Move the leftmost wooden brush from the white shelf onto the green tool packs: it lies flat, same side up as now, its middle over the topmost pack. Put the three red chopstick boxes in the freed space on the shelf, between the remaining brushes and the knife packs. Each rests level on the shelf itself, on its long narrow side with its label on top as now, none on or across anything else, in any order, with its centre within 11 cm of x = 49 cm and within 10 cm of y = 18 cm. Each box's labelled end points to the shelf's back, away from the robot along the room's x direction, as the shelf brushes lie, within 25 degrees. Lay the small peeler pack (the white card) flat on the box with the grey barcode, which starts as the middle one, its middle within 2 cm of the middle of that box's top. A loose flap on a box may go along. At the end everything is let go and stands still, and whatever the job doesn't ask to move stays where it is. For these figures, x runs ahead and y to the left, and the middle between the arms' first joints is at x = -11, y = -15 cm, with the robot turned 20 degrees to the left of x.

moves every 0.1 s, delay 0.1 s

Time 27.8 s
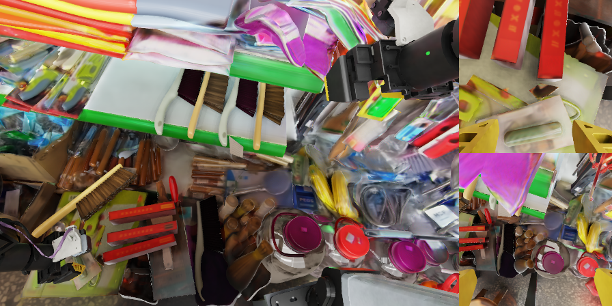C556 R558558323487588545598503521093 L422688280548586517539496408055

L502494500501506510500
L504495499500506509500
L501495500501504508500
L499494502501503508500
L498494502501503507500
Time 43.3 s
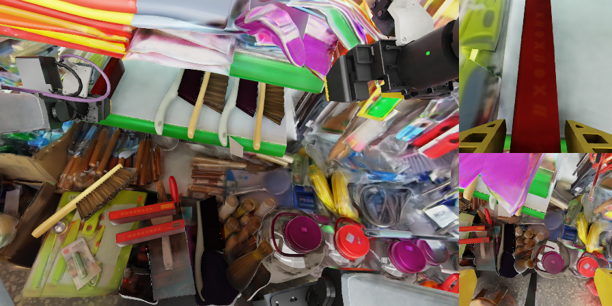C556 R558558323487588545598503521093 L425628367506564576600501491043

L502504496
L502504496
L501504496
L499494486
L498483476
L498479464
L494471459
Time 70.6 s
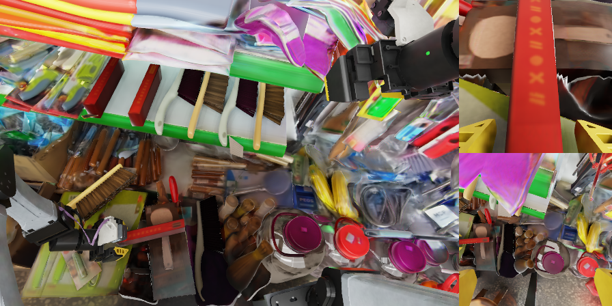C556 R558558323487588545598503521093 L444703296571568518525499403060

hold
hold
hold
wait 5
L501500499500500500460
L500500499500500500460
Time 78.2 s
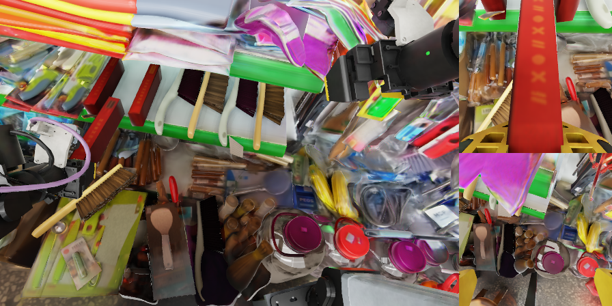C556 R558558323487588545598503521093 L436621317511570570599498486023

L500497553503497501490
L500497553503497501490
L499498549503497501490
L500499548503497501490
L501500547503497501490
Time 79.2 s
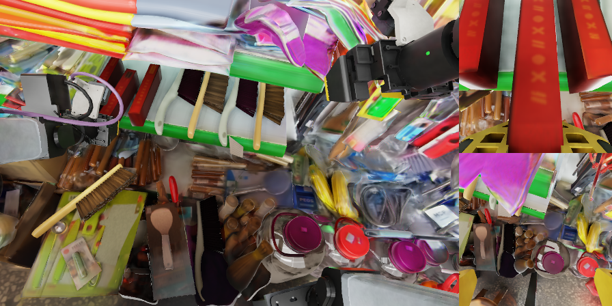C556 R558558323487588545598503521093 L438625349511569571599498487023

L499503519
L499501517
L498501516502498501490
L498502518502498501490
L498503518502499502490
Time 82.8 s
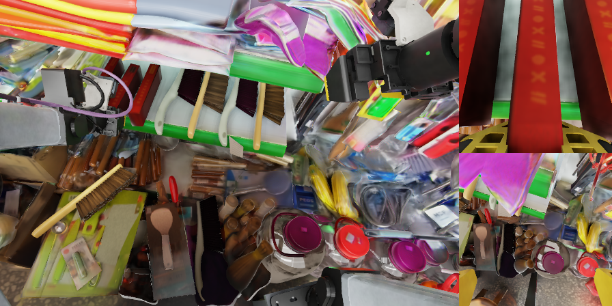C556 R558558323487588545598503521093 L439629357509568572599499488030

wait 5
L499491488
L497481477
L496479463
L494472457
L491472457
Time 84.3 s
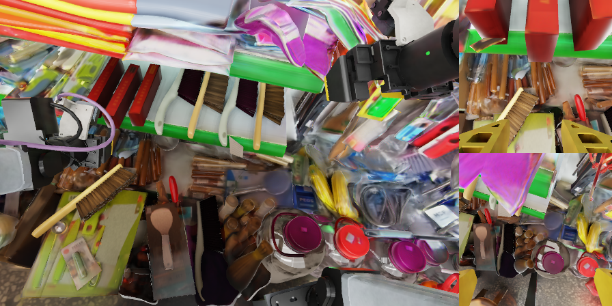C556 R558558323487588545598503521093 L435627330507572569600499492038

L498496470505503499500
L497502461504503499500
L499499471504503500500
L499502474504502500500
L498506475503500500500
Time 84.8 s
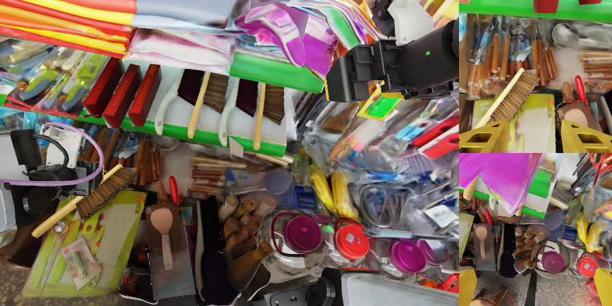C556 R558558323487588545598503521093 L434631318506573568600498493038

L496514468501498499500
L497509476
L497509479502497499500
L496513480501495499500
L494522473498492499500
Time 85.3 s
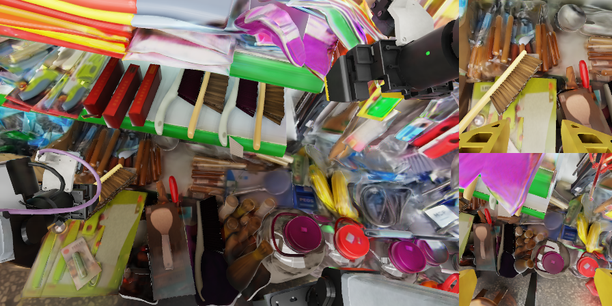C556 R558558323487588545598503521093 L432638308504575566600497498038

L494519478497493499500
L492523476496491499500
L491525476496489499500
L490532469494487499500
L491524475495489499500
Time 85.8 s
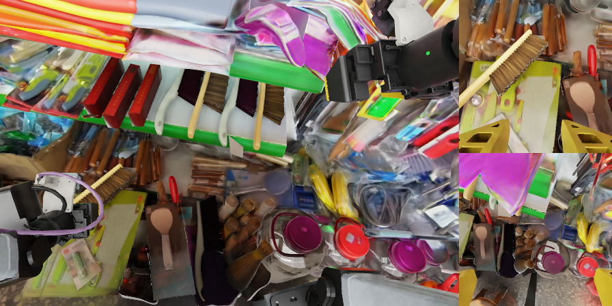C556 R558558323487588545598503521093 L431650297499580560600495508038

L489521478496489500500
L488522479497488500500
L489530471494487499500
L492523474495489499500
L491520477496489500500
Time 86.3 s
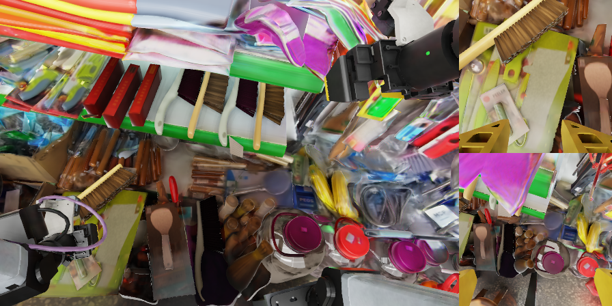C556 R558558323487588545598503521093 L429661288494585552598494520038

L490521478497489501500
L490529471494487500500
L492521475496490500500
L490519478497489501500
L489521477496489501500
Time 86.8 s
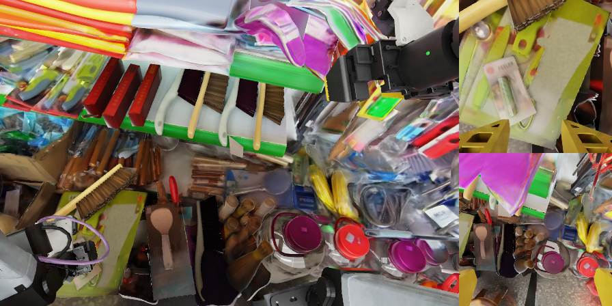C556 R558558323487588545598503521093 L426672280489589544594495533038

L491527472494488500500
L491520478495490500500
L490515484497491501500
L491512487498492501500
L493514484497492500500
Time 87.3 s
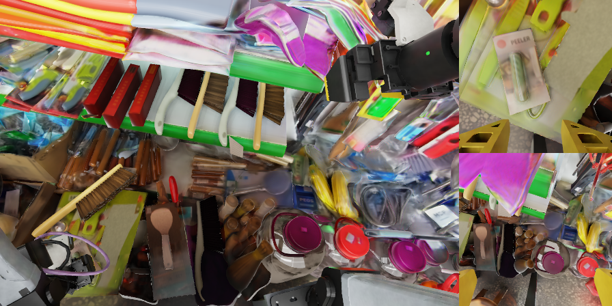C556 R558558323487588545598503521093 L423682271485592536590497544038

L496513483496493499500
L496510486496494500500
L497508488497495500500
L499507488497496499500
L500507487496496499500
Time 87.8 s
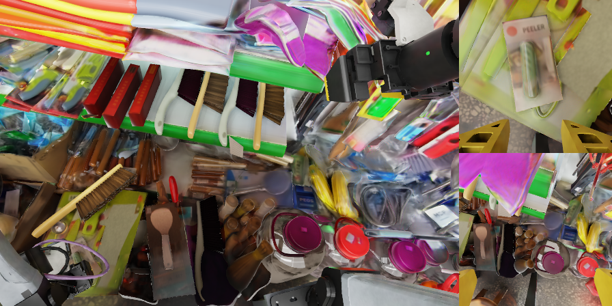C556 R558558323487588545598503521093 L422686268483593533587498549038

L500506487496496499500
L500507487496496499500
L500505487497496499500
L501503489497497499500
L501501492498498499500
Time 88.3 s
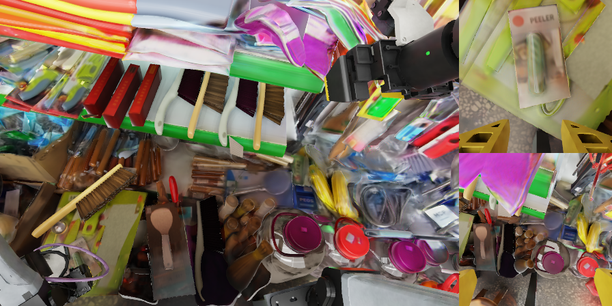C556 R558558323487588545598503521093 L421689266482594531585499552038

L502500493498499499500
L502500493497499499500
L503500492497498498500
L503500492497499498500
L503501492497499498500
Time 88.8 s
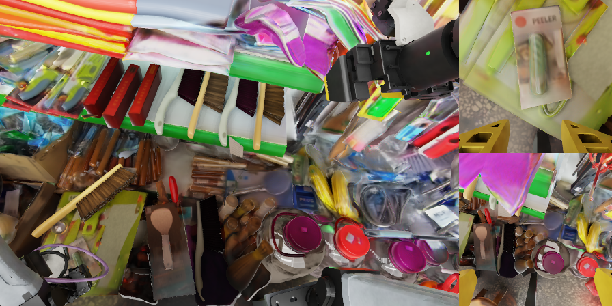C556 R558558323487588545598503521093 L421689266482593531585499553038

L504500493497499498500
L505500494
L504500496
L503499498
hold
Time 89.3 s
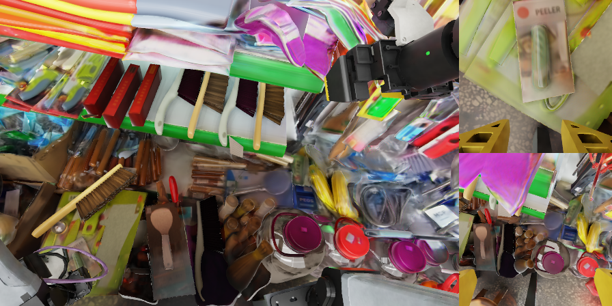C556 R558558323487588545598503521093 L421689264483594528584499554038

L500498501
L499498502
L498498503
L498498503
L498499503
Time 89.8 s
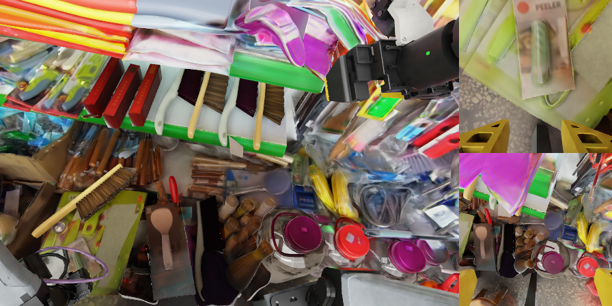C556 R558558323487588545598503521093 L422689263483595527584499554038

hold
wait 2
L499513507503501502508
L498523513505501503508
L498524513505501504500
L496523514505500504500
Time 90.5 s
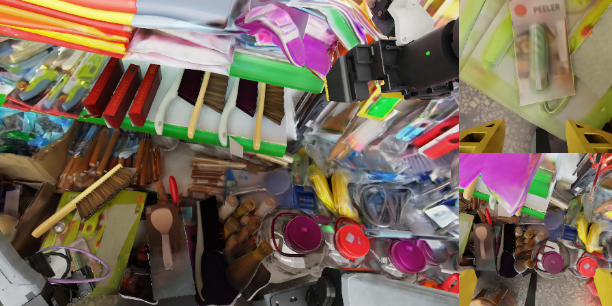C556 R558558323487588545598503521093 L422693265483594529584499554045

L493520515506499504500
L492521515505499504500
L495518510504500503500
L497515507503500502500
L497514506
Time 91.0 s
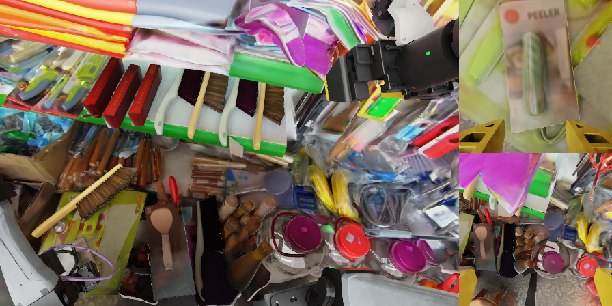C556 R558558323487588545598503521093 L420700269480593532584500554045

L497513506
L498513505
L499514503
L501515500
L502514499
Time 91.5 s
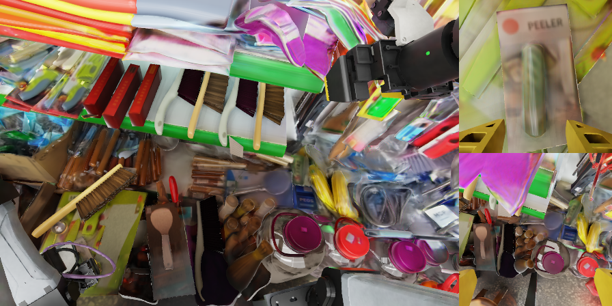C556 R558558323487588545598503521093 L418703272478591534584499554045

L503512497
L504510496
L504508496
L504508496
L504508496
L504508496
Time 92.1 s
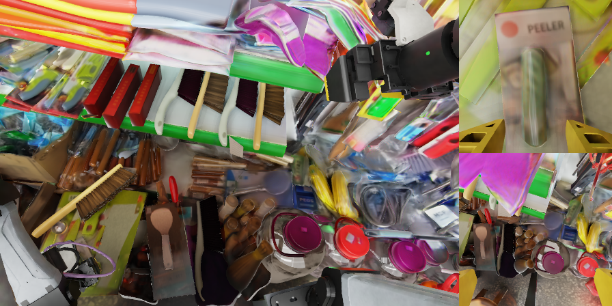C556 R558558323487588545598503521093 L418704272478591535584500554045

L504507496
L503504497
hold
hold
hold
L500501500500500500475
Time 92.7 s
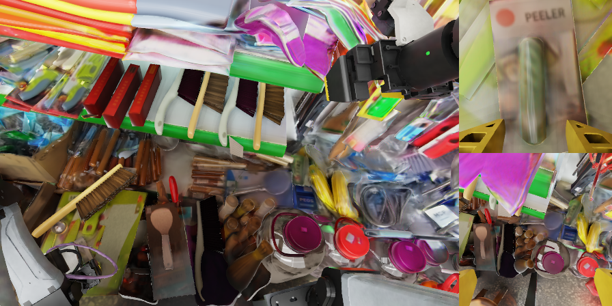C556 R558558323487588545598503521093 L419706271479592534584500554045

L500501500500500500475
L500501499500500500487
L501501498
L501501499
L501501499
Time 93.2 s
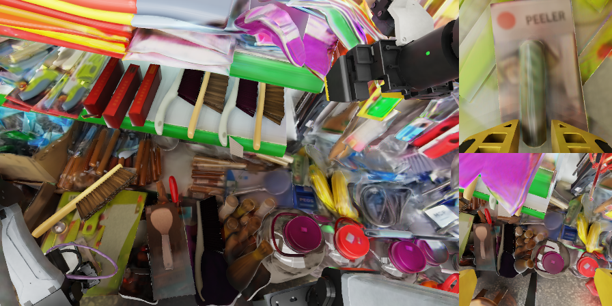C556 R558558323487588545598503521093 L419706272478591535584500554021

L501500498500503500500
L500499498501505500500
L498499498503512501500
L496499498505519502500
L495499498509523503500
L496499499511525505500
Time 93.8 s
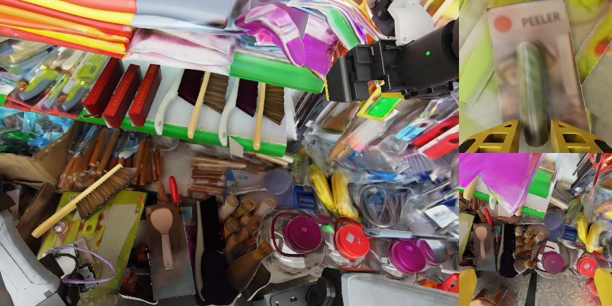C556 R558558323487588545598503521093 L418706271481590540589498546021

L497499502514527506500
L497498504515527506500
L496498505516528506500
L497498506515529505500
L501498505515530503500
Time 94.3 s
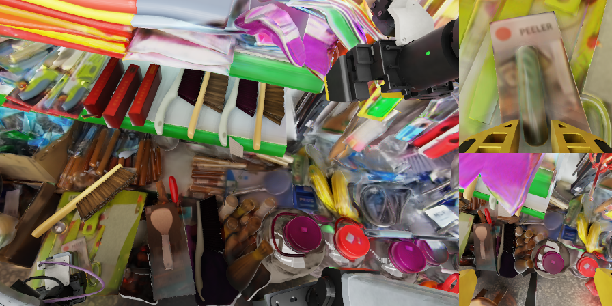C556 R558558323487588545598503521093 L413705270488579561598500520021

L504498504514530501500
L503498504513530499500
L503498503513529498500
L504497501512528497500
L504497499512527497500
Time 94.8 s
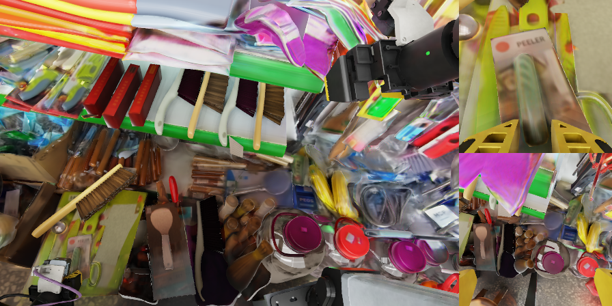C556 R558558323487588545598503521093 L412705272508566575600500490021

L505497497507520498500
L506498495502513499500
L506498494498507500500
L504499494497504500500
L503499494496503500500
